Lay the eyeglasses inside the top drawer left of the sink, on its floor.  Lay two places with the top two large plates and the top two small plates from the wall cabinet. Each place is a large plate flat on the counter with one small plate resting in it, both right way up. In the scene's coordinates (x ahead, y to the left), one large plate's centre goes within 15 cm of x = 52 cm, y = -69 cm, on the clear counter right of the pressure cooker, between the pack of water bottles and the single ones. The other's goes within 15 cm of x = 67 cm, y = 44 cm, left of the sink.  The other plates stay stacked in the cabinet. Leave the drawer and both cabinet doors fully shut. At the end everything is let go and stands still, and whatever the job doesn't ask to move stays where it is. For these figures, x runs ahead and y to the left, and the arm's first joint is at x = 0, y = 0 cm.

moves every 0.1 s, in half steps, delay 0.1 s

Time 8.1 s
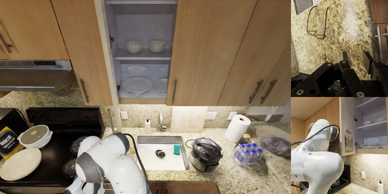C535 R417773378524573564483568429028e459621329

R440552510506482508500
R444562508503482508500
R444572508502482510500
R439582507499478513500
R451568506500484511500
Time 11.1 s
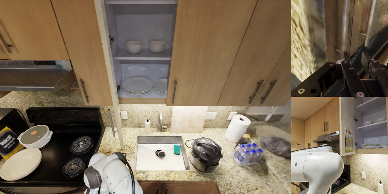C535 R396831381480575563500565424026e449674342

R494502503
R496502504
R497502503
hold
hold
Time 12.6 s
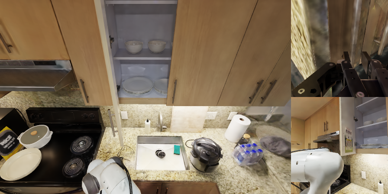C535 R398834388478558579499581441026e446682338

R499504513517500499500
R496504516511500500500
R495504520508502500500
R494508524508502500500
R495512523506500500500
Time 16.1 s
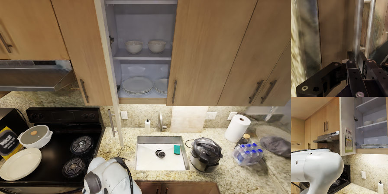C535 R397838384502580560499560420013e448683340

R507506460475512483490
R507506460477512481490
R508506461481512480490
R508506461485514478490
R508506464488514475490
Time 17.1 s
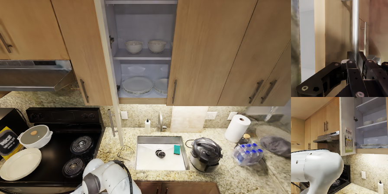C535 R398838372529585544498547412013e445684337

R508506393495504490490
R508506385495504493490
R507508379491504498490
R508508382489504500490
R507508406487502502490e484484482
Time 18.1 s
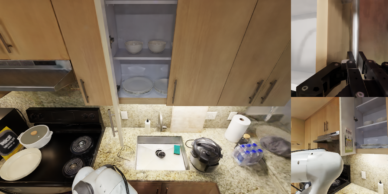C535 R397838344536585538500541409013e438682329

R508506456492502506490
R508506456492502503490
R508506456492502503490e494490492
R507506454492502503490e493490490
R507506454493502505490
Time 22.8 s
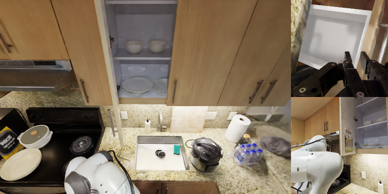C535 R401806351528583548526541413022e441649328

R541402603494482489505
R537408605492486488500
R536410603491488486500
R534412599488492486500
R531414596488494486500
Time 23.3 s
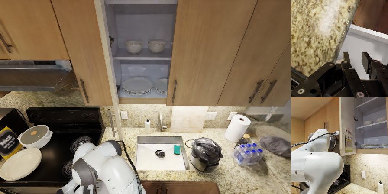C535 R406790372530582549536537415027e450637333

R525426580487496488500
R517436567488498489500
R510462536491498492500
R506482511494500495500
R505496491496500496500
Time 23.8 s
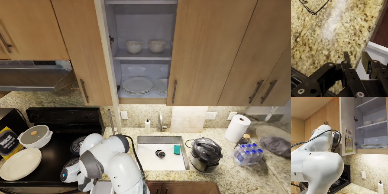C535 R409777389533583545540531414027e458630335

R504500484496500496500
R505500486
R504500487
R505502488
R507502493
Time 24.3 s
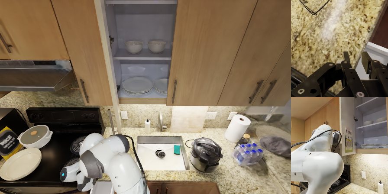C535 R409777387534583544541529413027e458630336

R506504497
R504504498
R503504500
hold
hold
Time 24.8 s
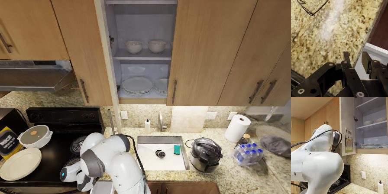C535 R410777387535583543540528413027e459630336

hold
R500502500e497502500
R507510501499504499500e496506502
R520522502494510497500e492512503
R534538504487516496500e487520505
R546550509486520495500e483530506
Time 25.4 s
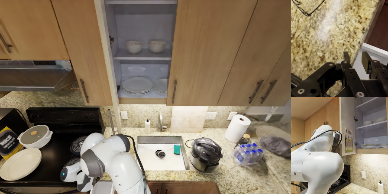C535 R413779385538584538537524410027e458632337

R549562518484524496500e478540507
R548570522483528498500e472548507
R548576528483530501500e468554506
R547576538485532502500e465558503
R547576549487532505500e463562502
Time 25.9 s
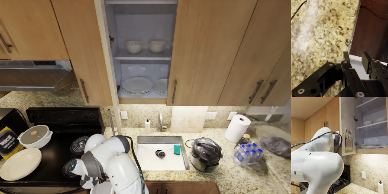C535 R427791386547587517517510402027e456638339

R545572563493532507500e462564500
R543566577499532510500e463566499
R539558590505530510500e463566496
R537548605510528512500e464566494
R533538615516524512500e464566492
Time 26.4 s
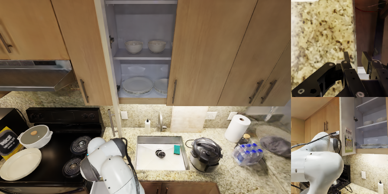C535 R438801394545589500494503400027e452646340

R529526625520520513500e467564489
R525516629525516512500e467562486
R520504632527514512500e470558486
R516494631529510510500e471556484
R510488626530506509500e474552484
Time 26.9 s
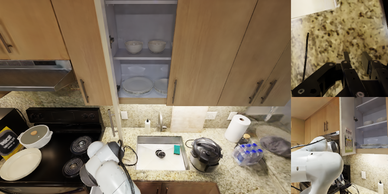C535 R446805413537593501476510403027e449655340

R505482616529502507500e475546486
R499480602526500505500e478540485
R495480585523498505500e482534487
R493484567520496502500e484528488
R491488549516494501500e487520491
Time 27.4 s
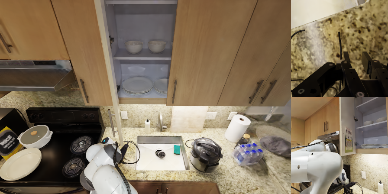C535 R449803428532594509470519406027e446661339

R490490537513494498500
R490490532510494498500
R490490529510494498500
R491490527510496498500
R491488527510496498500
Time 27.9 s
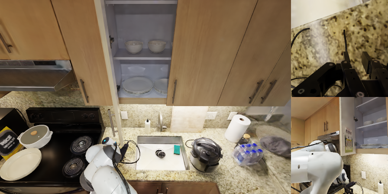C535 R449803430532594511471521407027e446662338

R493492523507496498500
R495496514
R498500509
hold
hold
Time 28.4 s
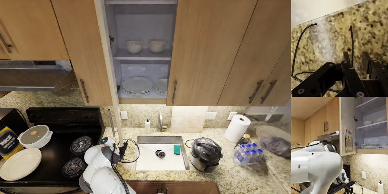C535 R447802433532593515473525407027e445663337

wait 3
R515516495
R531534493
R539552495
R542564498
R530556500
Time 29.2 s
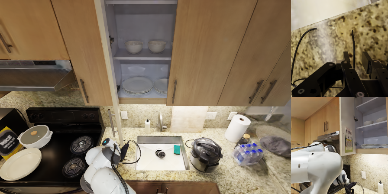C535 R453807433534593516473526407027e445667338

R513544501
R500532503
R494524503
R490516502
R492512500
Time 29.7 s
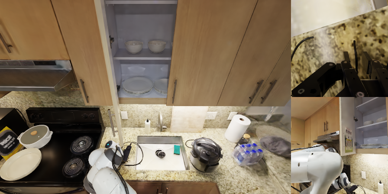C535 R456812434534593516473526407027e447672340

R491510498
R491508498
R493508496
R494506497
R497502500500500503473
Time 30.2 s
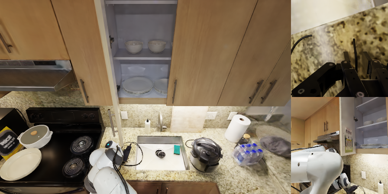C535 R455814434533593515473525407027e447672340

R499500499499500501473
R499498499500500500476
R500498497500500500486
R500496497500500500494
R500496497500500500495
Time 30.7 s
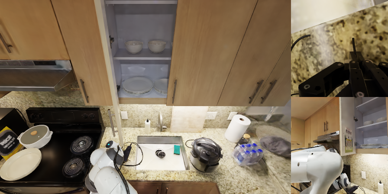C535 R455814434532594515472525407005e448672341

R500496497500500500495
R500496497
R500496497
R500496497
R500496497
R501476493
R504454490
R506442470
R508436447
R510440427
R511444417
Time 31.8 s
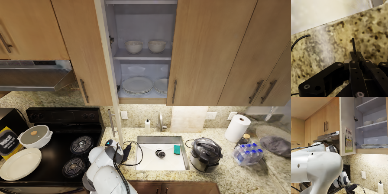C535 R454807430531594516472525407005e446665339

R513458436
R514470458
R516480479
R515486492
R511492500
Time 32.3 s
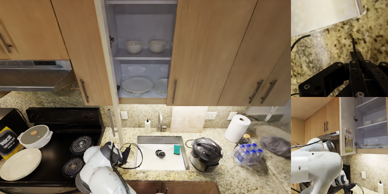C535 R455803422531594515472524407005e444657335

R506494503
R500498506
R496500504
R497502503
R499502501
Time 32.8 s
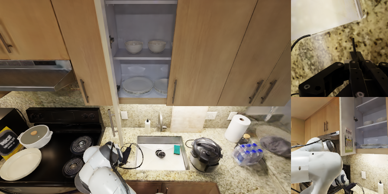C535 R456801422532594515472525407005e443656334

R500504503
R502504504
R503504503
R501504501
R501504501
R501504501
R496506496499502501495e500504500
R478508480497510503495e500498500
R453510457495522509495e500488497
R423512424491536516495e501476493
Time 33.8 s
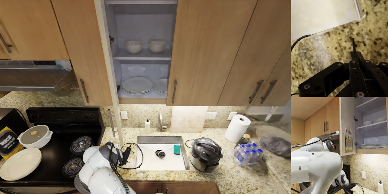C535 R455802421532594514470524408005e443655333

R391508394487550520495e502462491
R365496369483560522495e505448488
R349480351477566522495e509436487
R343464337475570521495e512428484
R342448328472572518495e516424482
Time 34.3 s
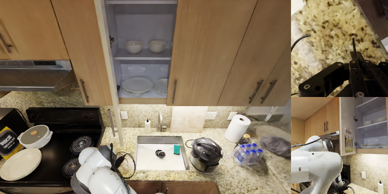C535 R435805401523597499442512419005e442652331

R349436324469572513495e519420482
R361424326469568507495e523420483
R375416334470562503495e525424485
R394412349473556500495e526428486
R416416369476548497495e526434489
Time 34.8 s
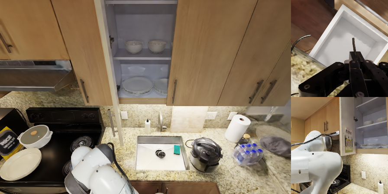C535 R405797369511596475415496448005e443642327

R440426396479538497495e525444493
R466440431484528496495e524458498
R488458462490518496495e520468502
R501470482493512496495
R504476490494510497495
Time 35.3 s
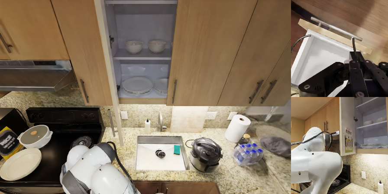C535 R394789354507593465407493463005e444636324

R504478493496508499495
R502478491496506499495
R501478490496506499495
R500480492
R501484496
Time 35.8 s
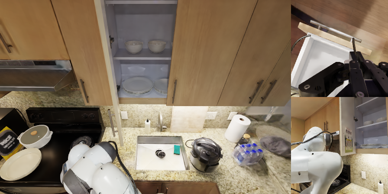C535 R395788353506593463406492466005e445635325

R504490498
R506498500
R504502501
R503504503
R500504503
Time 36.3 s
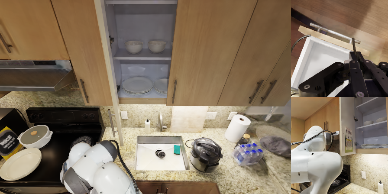C535 R395786353506592462406493467005e446633325

R499504501
R499504501
R499504501
R499504501
R499504501
R499504501
R496528502497498500495
R493554505492498500495
R490580507489496500495
R486598512486494501495
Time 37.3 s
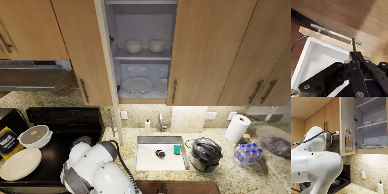C535 R396790352507592460406493467005e446637327

R487602518487494502495
R487598520489494503495
R485590522492494503495
R484582523493494505495
R483574525496494504495
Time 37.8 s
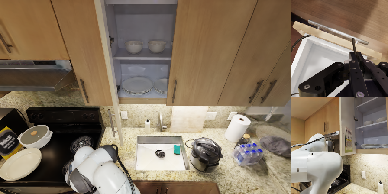C535 R396806354508589456406492467005e443652332

R486570525497494506495
R486566525499494504495
R488564525500496506495
R488560525502496504495
R488558525504496504495
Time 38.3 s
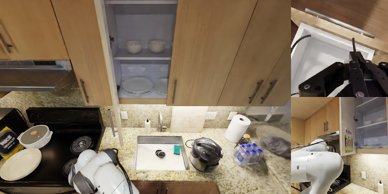C535 R395815357508589456406492467005e443662334

R487556526510498504495
R487556529513498504495
R490556529514500502495
R490554529516500501495
R491552527518502501495
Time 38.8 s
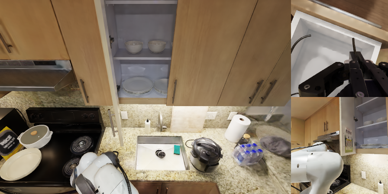C535 R395823360506591459406492468005e442669335

R491548527520502499495
R494544524520502499495
R494542524521502498495
R494540524521502498495
R497538524521502498495
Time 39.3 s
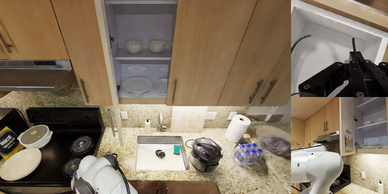C535 R394829362505594467405494470005e441673334

R497538524521502498495
R497538524521502498495
R497530521517502499495
R497522519513500501495
R498516517508500500495
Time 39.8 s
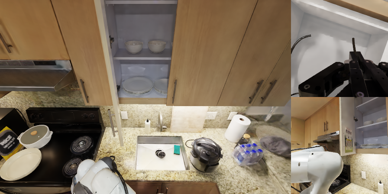C535 R394834364505597475404497471005e440676331

R498512517508500500495
R498510514507500498495
R496510513506498500495
R498510509506498500515
R496508504504500501515
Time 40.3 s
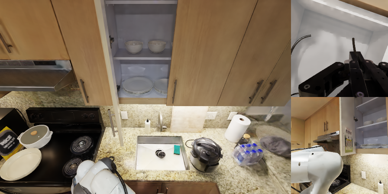C535 R394834366505597477404498471005e439677330

R499506501501500501513
R500504500500500500505
hold
hold
hold
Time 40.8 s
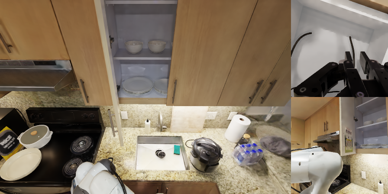C535 R393836366505598479404499471020e438678329

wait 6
R500494497
R500490497
R500474497
R501458499
R503444497
R505432494
R516416485494498497500
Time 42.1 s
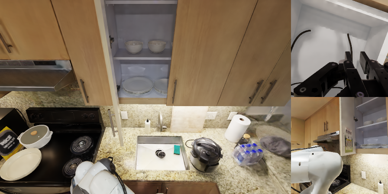C535 R392832368504598479404498472020e438674329

R526406478491496498500
R531386469486494495500
R534370460481492491500
R528360452478488488505
R523358448477484484505
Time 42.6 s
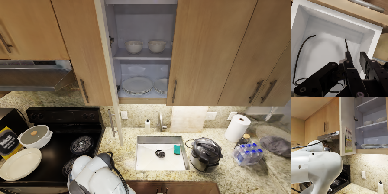C535 R393816364507596471405498469021e439662329

R521378451481484482500
R521400457484484482500
R521436471491488486500
R526464483497494489500
R525484493501496493500
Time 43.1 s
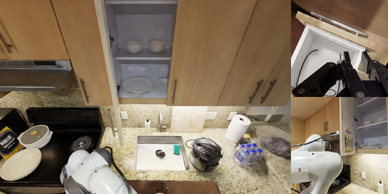C535 R392800358515591462407499462025e439651327

R527490497504498493500
R524490498503498494500
R520488499503498494500
R514488499
R508488500
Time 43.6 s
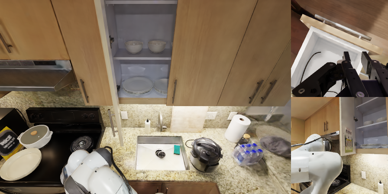C535 R394799357518591462408501461025e440650327

R504490498
R501496499
hold
hold
R499504501
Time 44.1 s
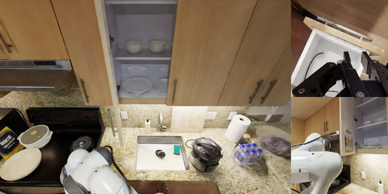C535 R395798357518591462408502461025e440648326

R499504501
R497504503
R497504503
R497504503
R497504503
R497504503
R500506500e499504499
R505510494500496497500e499508501
R515518484498492493500e497512503
R527528471497486489500e497518506
R536538455494480486500e498526509
R544544443491476483500e499530513
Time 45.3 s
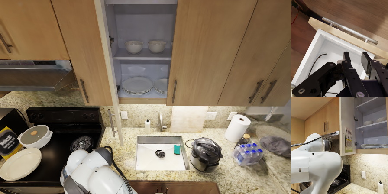C535 R398800355524590464410506457025e440649326

R551548435491474481500e502536518
R558550434489470479500e504540522
R561550434488468478500e508544527
R561548436488464478500e510546528
R558548439489462479500e511550529
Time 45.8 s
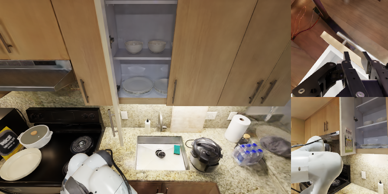C535 R411810343547583469426519436025e439656328

R553548445492460482500e511552529
R546548450494458483500e513556528
R536546455494456486500e514558529
R525546461497456489500e515560528
R511544467500456494500e517560529
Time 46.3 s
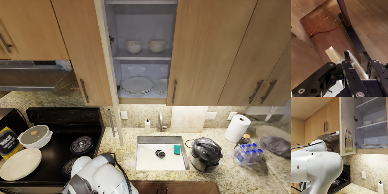C535 R422817335563576485450525417025e439663331

R496544475501458499500e518560528
R484542479503460503500e520560526
R470540486506462505500e521560525
R457538491507464510500e522560523
R444536493509468514500e522558523
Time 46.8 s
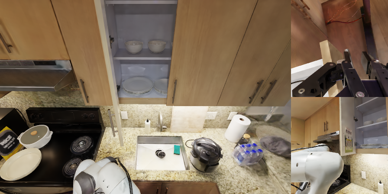C535 R422825332565576510479530407025e441672334

R436532493509472517500e524556522
R430526496509476519500e522552520
R425522499511480521500e523548519
R424516500509482522500e522546517
R425512502508486521500e523542516
